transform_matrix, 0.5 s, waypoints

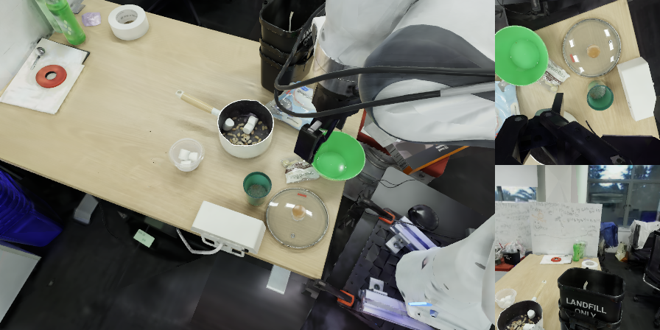R 354 1 363, -6 3 -100, 12 99 2, 89. Camera 307 313 846, 25 -37 -89, -83 -56 0
matrix: -0.991 0.119 -0.055 0.354 0.118 0.993 0.029 0.001 0.058 0.022 -0.998 0.363; gripper: 0.089

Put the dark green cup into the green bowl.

matrix: -0.723 0.676 -0.142 0.397 0.596 0.714 0.369 -0.005 0.351 0.182 -0.919 0.259
